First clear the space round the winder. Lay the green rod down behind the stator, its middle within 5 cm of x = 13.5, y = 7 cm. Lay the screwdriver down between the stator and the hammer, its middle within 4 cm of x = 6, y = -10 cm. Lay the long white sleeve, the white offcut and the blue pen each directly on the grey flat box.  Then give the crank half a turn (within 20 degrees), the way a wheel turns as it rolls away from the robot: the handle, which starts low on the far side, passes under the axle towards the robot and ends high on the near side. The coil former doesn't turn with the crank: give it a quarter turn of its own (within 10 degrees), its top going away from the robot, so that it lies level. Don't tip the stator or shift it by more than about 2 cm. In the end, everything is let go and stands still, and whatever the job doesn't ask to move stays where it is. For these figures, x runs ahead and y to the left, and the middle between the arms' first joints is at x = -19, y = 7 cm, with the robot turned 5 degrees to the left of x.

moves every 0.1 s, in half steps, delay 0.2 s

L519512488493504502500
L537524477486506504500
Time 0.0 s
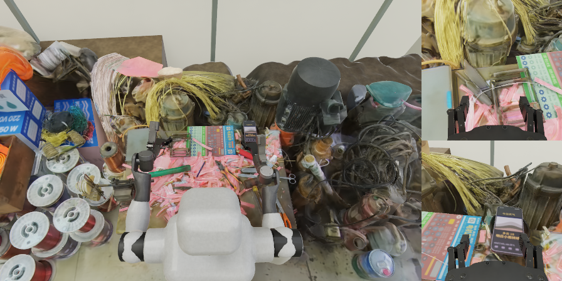C559 R558784425485528595599498516072e573777283 L444782424511557582599499487072e429774296

L551530470485508505500
L558530469483510507500
L558534466482512505500
L558532469482510505500
L548532468482510508500
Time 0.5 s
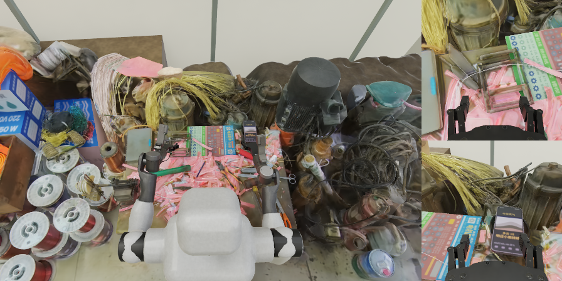C559 R558784425485528595599498516072e573777283 L454789417514567573598500481072e429773297

L549536466482512511500
L548536468482510511500
L551534468482510508500
L549534469482510508500
L551534470482510508500
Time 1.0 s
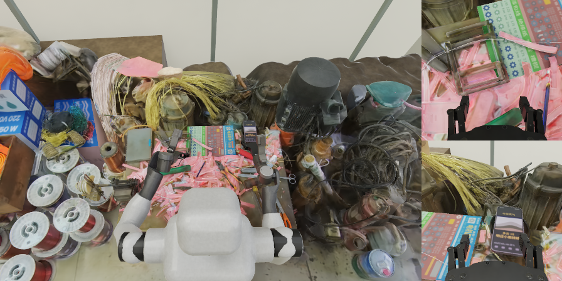C559 R558784425485528595599498516072e573777283 L468798408516579559596501473072e420768303

L551534470483510507500
L552534469483510507500
L549532469483510507500e509484535
L543526477486510506500e507484534
L530520484490506505500
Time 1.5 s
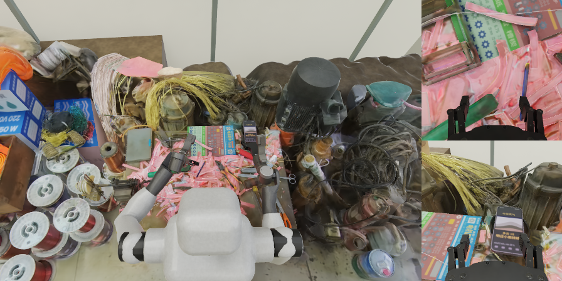C559 R558784425485528595599498516072e573777283 L481807400516589544594501465072e421765311

L518512492494504503500
L517510491496504502500e493482520
L517512491493504502500e487476526
L511512494494502503500
L510508495497502503500
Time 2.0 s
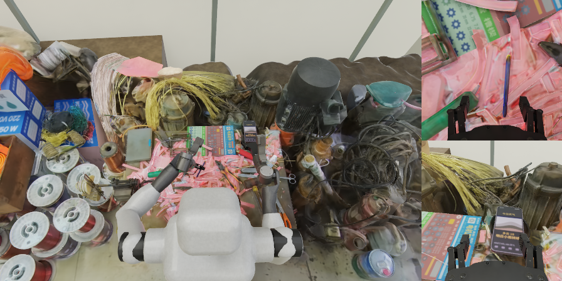C559 R558784425485528595599498516072e573777283 L488811396516592536592500460072e422762316

L512508492496502502500e491478522
L512508492e486470528
L503506500499502504500
L510508495496504502500
L506504497
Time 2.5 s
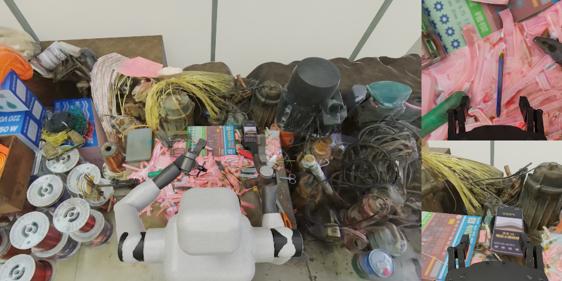C559 R558784425485528595599498516072e573777283 L490814394515593532591500459072e420757321

L504500498e494486513
Le492486512
hold
hold
hold
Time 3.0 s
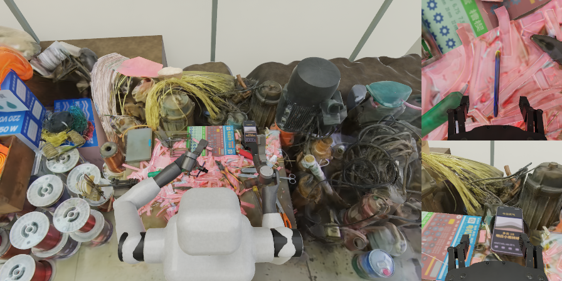C559 R558784425485528595599498516072e573777283 L491814393515594531591500458072e420755323

L501506501500500500460
L503512503500500500460
L503516503500500500460e492478517
L507516501500502500479e488472522
L499512507502502504491
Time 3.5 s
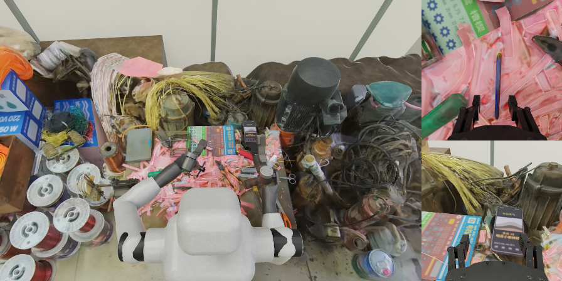C559 R558784425485528595599498516072e573777283 L492816394515594531591499458035e420755323

L500514506
L504514504
L506514503e497480516
L504512501500502500500e492476517
L496510504
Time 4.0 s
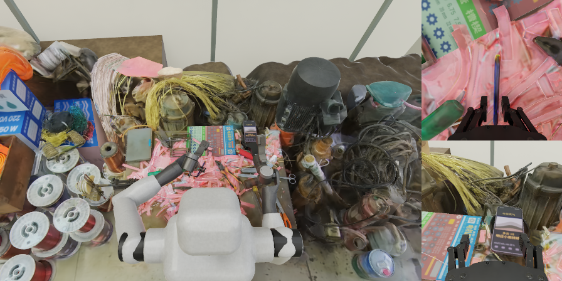C559 R558784425485528595599498516072e573777283 L493819394515594531590500457021e419752326

L496512504
L499510501
L500508500
L501508499e496486510
L501510499e496484510
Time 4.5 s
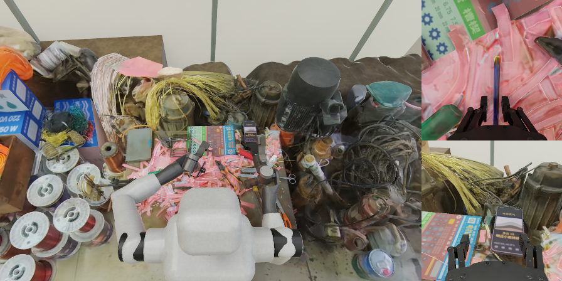C559 R558784425485528595599498516072e573777283 L493822395515594531590500456021e419749328

L497510500
L500500500
L500500500
hold
hold
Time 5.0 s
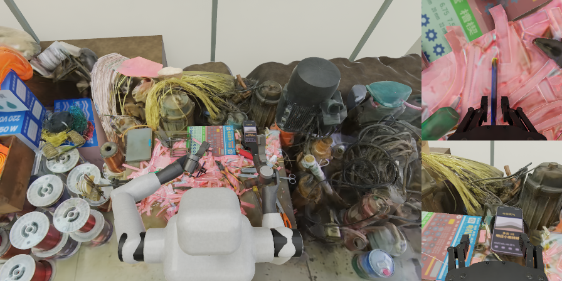C559 R558784425485528595599498516072e573777283 L494822395515594531590500456020e418748330

L500502500
L500504500
L499506499500500500479
L499506499501500499479
L500504500501500499489
L499502499500500500493
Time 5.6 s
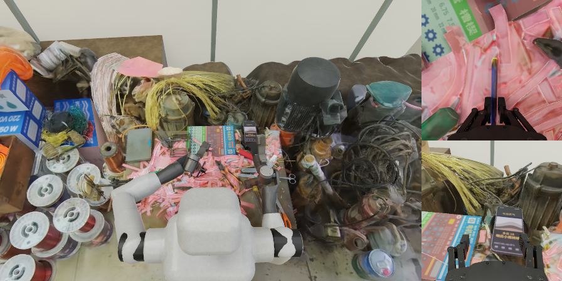C559 R558784425485528595599498516072e573777283 L494823395515594531590500456009e419748330

L499488499500500500493
L499476499500500500493
L501434501e487472515
L502402504e483460519
L502428510
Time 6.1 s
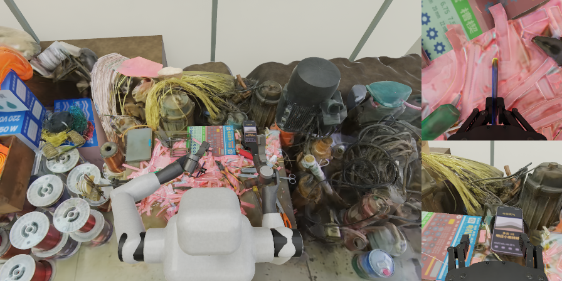C559 R558784425485528595599498516072e573777283 L494820394515594530590500457007e418747330

L500472508
hold
hold
hold
hold
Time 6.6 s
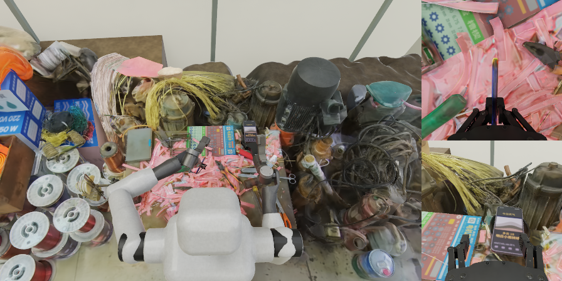C559 R558784425485528595599498516072e573776283 L494809395515594531590500456007e415742332

R481504491499496499500 L476498508500496500493
R464506481496490496500 L453498517500492500493
R448510472493484493500 L436498523500488500493
R446508470491482492500 L432498525500486500493
R443510470491482492500 L431498526500486500493
R443508470491482492500 L431498526500486500493e467476489
R442510469491480492500 L429498525500486500493e468476490
